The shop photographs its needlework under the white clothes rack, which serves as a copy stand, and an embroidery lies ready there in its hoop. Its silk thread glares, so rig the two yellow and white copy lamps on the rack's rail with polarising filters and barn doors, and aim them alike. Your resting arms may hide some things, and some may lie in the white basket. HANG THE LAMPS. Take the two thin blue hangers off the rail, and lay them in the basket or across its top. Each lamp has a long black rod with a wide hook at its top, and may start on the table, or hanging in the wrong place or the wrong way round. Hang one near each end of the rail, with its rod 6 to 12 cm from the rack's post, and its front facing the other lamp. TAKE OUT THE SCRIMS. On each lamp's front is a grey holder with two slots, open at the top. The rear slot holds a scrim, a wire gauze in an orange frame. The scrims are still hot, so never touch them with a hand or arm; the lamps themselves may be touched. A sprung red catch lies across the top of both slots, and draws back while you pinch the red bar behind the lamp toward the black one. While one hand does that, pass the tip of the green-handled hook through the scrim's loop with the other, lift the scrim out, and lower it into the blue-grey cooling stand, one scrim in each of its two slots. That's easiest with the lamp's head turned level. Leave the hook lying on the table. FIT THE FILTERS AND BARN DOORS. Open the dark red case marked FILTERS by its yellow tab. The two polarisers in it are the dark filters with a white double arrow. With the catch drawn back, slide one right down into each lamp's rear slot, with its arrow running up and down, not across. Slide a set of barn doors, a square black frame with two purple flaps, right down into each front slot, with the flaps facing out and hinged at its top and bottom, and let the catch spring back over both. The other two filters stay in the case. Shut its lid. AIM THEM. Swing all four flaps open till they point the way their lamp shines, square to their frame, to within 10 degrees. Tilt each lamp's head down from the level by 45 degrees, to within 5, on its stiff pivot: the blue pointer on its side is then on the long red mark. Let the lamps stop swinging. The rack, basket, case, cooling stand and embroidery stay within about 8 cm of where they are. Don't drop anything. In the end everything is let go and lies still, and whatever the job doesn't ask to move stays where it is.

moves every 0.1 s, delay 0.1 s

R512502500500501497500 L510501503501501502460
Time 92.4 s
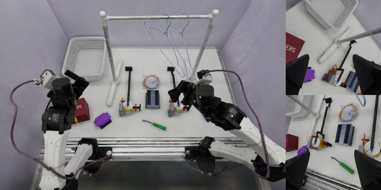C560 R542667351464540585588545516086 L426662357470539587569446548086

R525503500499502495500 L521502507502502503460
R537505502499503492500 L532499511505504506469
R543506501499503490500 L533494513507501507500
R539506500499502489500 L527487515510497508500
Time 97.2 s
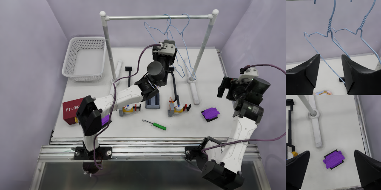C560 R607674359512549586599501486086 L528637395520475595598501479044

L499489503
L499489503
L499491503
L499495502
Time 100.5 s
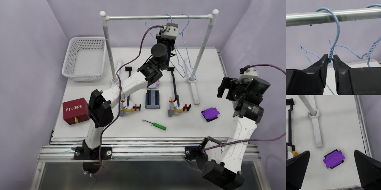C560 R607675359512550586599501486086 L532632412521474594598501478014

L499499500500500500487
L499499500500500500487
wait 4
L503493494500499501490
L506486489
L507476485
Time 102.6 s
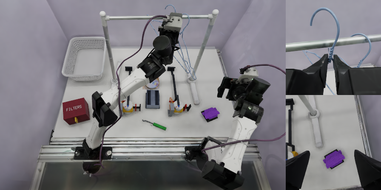C560 R607675359512550586599501486086 L533619408520473594598500479013

hold
hold
hold
hold
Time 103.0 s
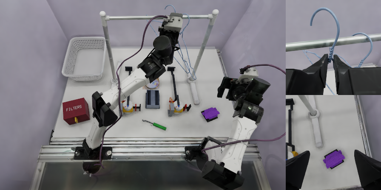C560 R607675359512550586599501486086 L533619408520473594598501480013

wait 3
L505497492
L510495483501501498490
L517494470
L521493462
L517494466
L512499467
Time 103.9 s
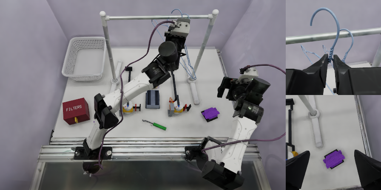C560 R607675359512550586599501486086 L541618397523473593597500476013

L509505468500497499490
L505509472500496499490
L499511469498495498490
L492507464498494496490
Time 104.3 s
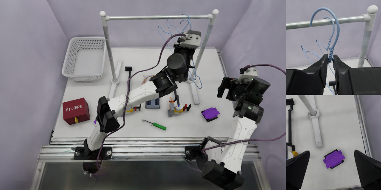C560 R607675359512550586599501486086 L548625388523475594597503477013

L486503466498494495490
L469498468497492493490
L454493473496490491490
L444494474494489490490
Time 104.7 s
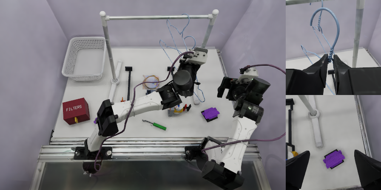C560 R607675359512550586599501486086 L549635377521481596598506480013

L450487483495490490490
L452492483495491492490
L454501485495492495490
L454515482493492500490
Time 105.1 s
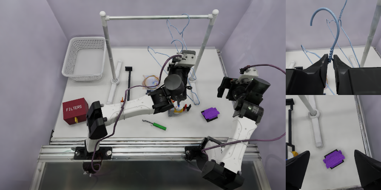C560 R607675359512550586599501486086 L536636374510485598599502490013

L462510485494493499490
L459505489495493499490
L454506492496493501490
L447512494495493504490
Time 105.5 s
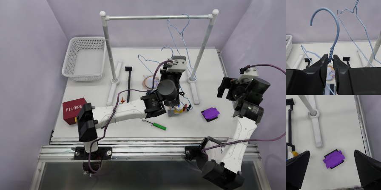C560 R607675359512550586599501486086 L527640370505490599600505496013

L454509495496494503490
L455508496496496505490
L453511498496497507490
L448518499495497511490
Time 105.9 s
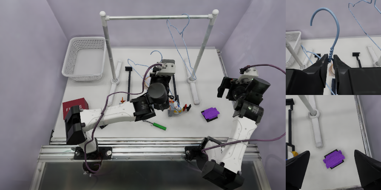C560 R607675359512550586599501486086 L515644368502494600599510499013

L446517500495498513490
L447515502495499514490
L449516503495501516490
L463514503495502513490
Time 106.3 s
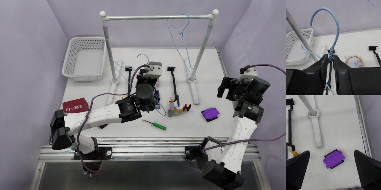C560 R607675359512550586599501486086 L499648368498497600598522502013

L465517504494503515490
L464518505493504517490
L459522506492504519490
L454522507491505521490
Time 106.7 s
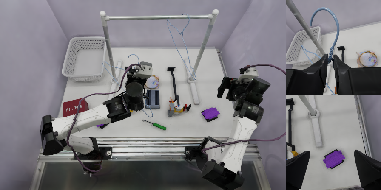C560 R607675359512550586599501486086 L488652370499502600594534500013

L454519506490506522490
L462519505490507520490
L462517504489508521490
L461515504487509522490
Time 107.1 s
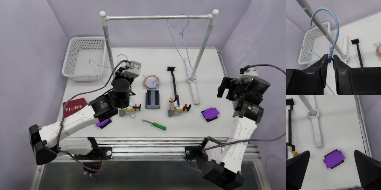C560 R607675359512550586599501486086 L475654373501509600588548495013

L469513503489508518490
L467514502487508519490
L468513501486510520490
L460511502483511522490
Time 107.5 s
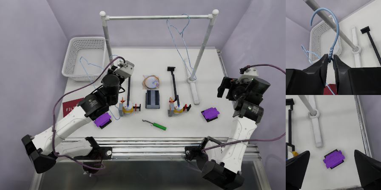C560 R607675359512550586599501486086 L465659375504521598577562484013

L457506501483512521490
L461503502482514519490
L466507503480516519490
L468508507479518518490
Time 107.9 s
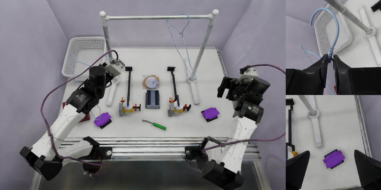C560 R607675359512550586599501486086 L449660378502537593563571470013

L469510512477520518490
L481510508482517513490
L484509511484518510490
L485508514486518507490
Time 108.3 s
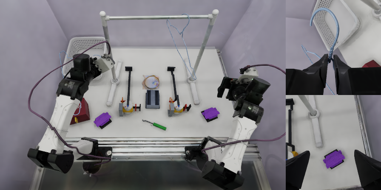C560 R607675359512550586599501486086 L439663383505555583549572450013

L480503520487518506490
L475505527490515505490
L481508528491516504490
L484509530493515503490
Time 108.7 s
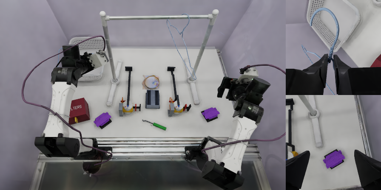C560 R607675359512550586599501486086 L430665392510565575538567437013

L490505521495512502490
L490503523498511502490
L490503525500510501490
L485503533501509501490
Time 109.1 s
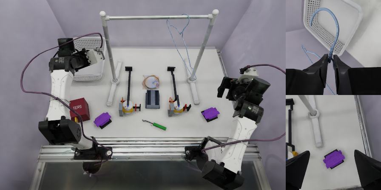C560 R607675359512550586599501486086 L425669400515569571530565430013

L486503529501507501490
L488506532501507502490
L491504534503507502490
L489504540504507502490
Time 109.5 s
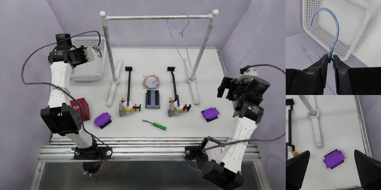C560 R607675359512550586599501486086 L421674410517572567525563426013

L490502532504505501490
L493504533504504502490
L497503535505504503490
L500502542507505504490
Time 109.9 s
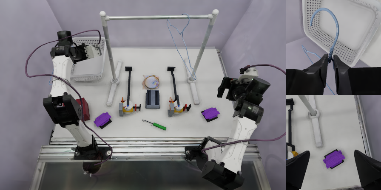C560 R607675359512550586599501486086 L419679419518573566521563425013

L501501535506504504490
L503504536506504504490
L506502538508503504490
L506500546510502505490
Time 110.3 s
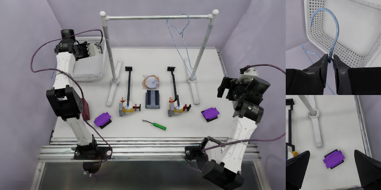C560 R607675359512550586599501486086 L419684430518572567517565426013

L503498536509501505490
L504500537509500505490
L506500537509500505490
L509499543511500505490
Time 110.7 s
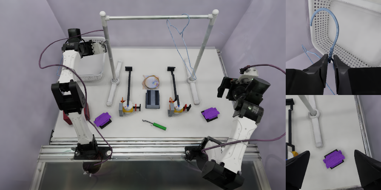C560 R607675359512550586599501486086 L422689440517570569513568428013

L509511540510500505490
L507522531508500504490
L503528524506499504490
L500521516505499503490
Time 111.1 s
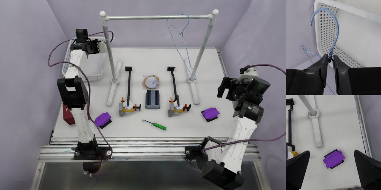C560 R607675359512550586599501486086 L426696450516567573509573432013

L498523512504499502490
L496522508503499501490
L497521506503499501490
L497519505503499501490
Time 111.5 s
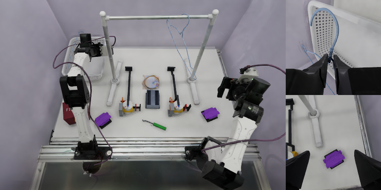C560 R607675359512550586599501486086 L427704452515566573508573432013

L498517505503499501490
L497514504
L497511504
L497510504
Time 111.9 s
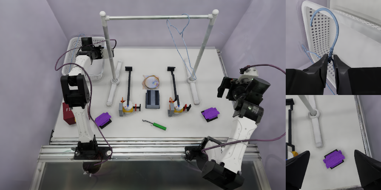C560 R607675359512550586599501486086 L426708452514566574508574433013

L498511503
L498512503
L498513502
L497510501
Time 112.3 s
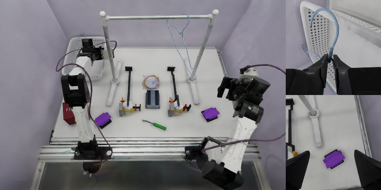C560 R607675359512550586599501486086 L426711453514565575508575434013

L497507501
L497504501
L498503501
L498504501
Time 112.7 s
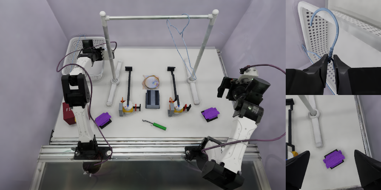C560 R607675359512550586599501486086 L426711453514565575508575434013

L498504500
L498504500
L499503500
L499501500
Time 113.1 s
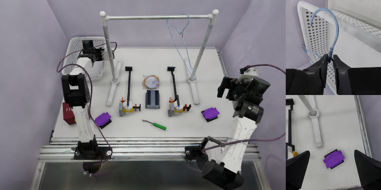C560 R607675359512550586599501486086 L426712453514565575508575434013

hold
hold
hold
hold
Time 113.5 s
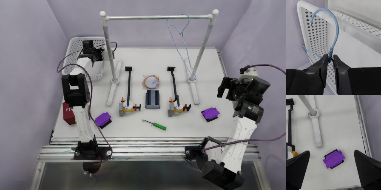C560 R607675359512550586599501486086 L426712453514564575508575434013

L500500500500500500521
L500500500500500500521
L500500500500500500519
hold
hold
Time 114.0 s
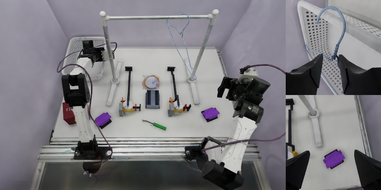C560 R607675359512550586599501486086 L426712453513564576508575435033

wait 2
L495490489
L490480479500500498500
L484464469503498496506
L479439464510496495506
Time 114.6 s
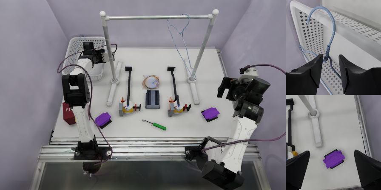C560 R607675359512550586599501486086 L425716449513567573508573432034

L482437473511496495505
L480428473515495493500
L480427474518494492500
L484429461518494489500
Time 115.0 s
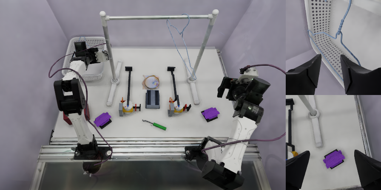C560 R607675359512550586599501486086 L418701441511560579513578439039

L488421455520494488500
L495430469518497490500
L515430470518501489500
L529437468516503487500
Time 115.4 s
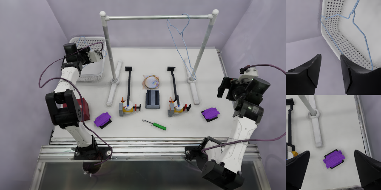C560 R607675359512550586599501486086 L414683430510546588521585453039

L536452463512504485500
L538452463510505485500
L540453467510506485500
L529466476507505488500
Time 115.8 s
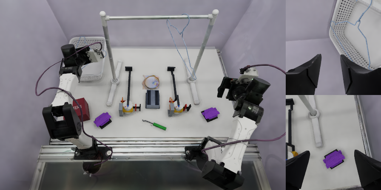C560 R607675359512550586599501486086 L423671420516537592529587460039

L529475477505505487500
L532477477504506487500
L539475474504507486500
L533474477504506488500
